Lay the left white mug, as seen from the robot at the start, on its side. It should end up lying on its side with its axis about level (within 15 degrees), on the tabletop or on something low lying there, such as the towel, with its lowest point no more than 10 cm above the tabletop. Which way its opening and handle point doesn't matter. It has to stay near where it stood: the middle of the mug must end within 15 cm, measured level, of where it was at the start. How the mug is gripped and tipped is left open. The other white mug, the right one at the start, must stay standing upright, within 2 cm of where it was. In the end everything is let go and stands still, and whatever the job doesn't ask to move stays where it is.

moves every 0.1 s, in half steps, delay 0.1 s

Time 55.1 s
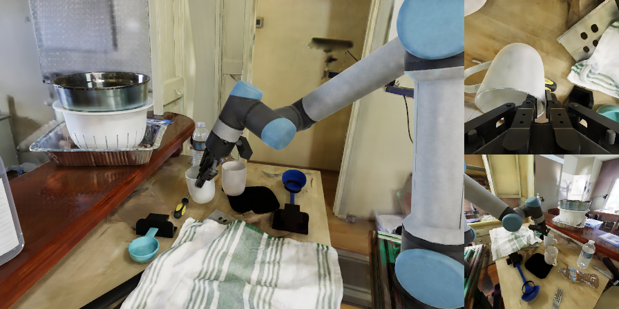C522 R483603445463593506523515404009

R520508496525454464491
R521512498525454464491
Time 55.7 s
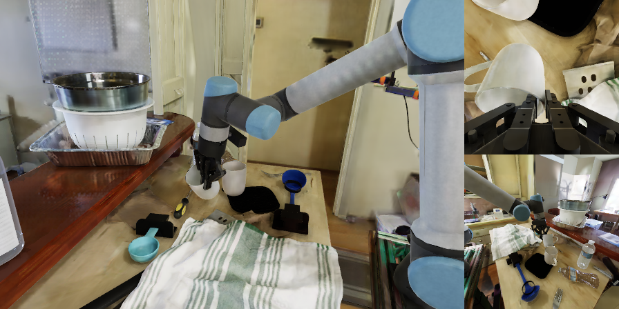C522 R489604445492598520567520428009

R521518503525456464491
R523518505525456464491
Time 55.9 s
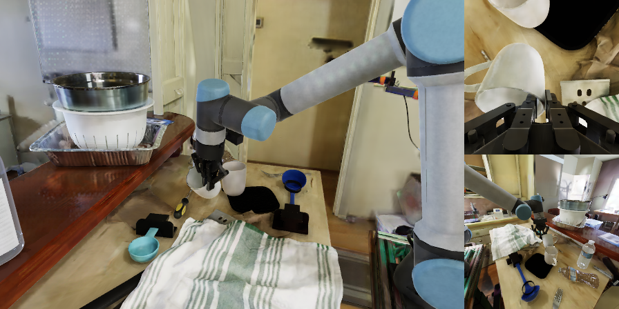C522 R491605445499596527578518440009

R524518506525454461491
R524518506525456461491
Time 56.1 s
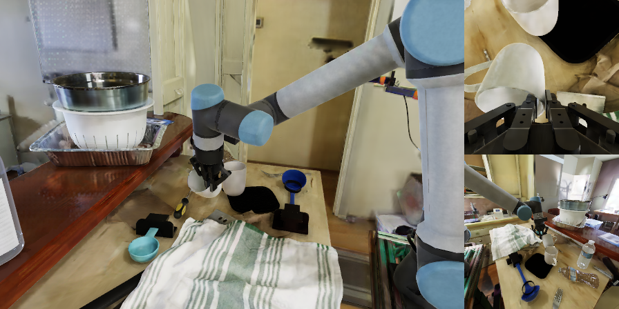C522 R493606446506593536587513453009

R524520509525456461491
R524520509527456462491
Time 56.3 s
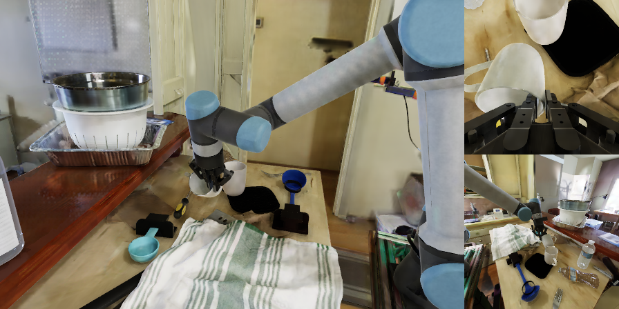C522 R495607446511589544594505466009

R524522509525454461491
R524522509525456461491
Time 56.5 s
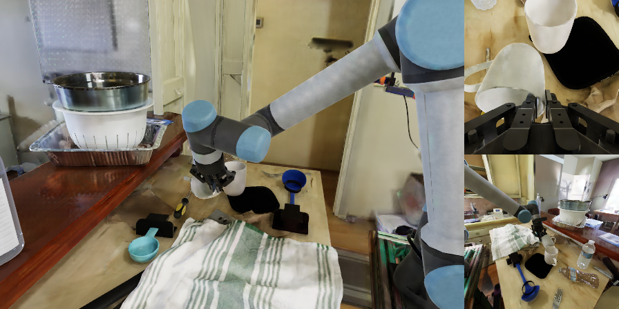C522 R497608447514583554598496480009

R523522510525456461491
R522522512525456461491
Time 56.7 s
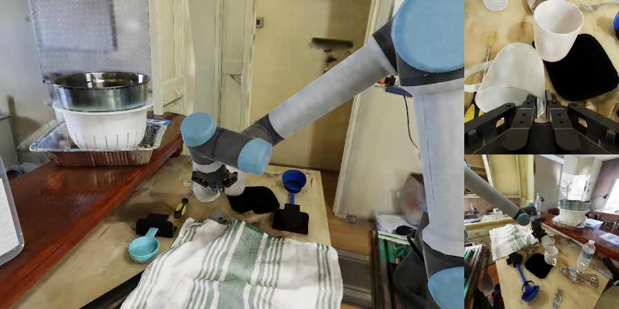C522 R499609449516577562599486492009

R522522512525454461491
R522522512525456461491
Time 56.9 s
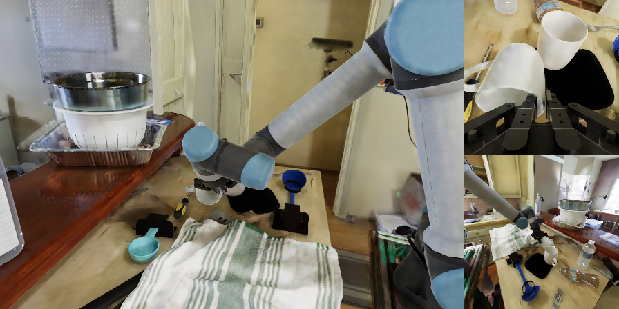C522 R500611450515570570597475505009

R519520509523460467491
R516518509520466469491
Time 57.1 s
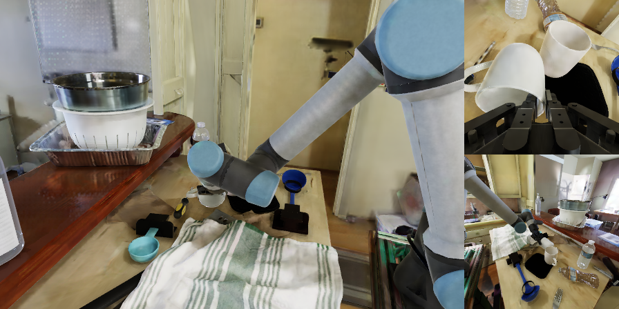C522 R502612451512562577592463515009

R512514505515476478491
R510514504511482483491
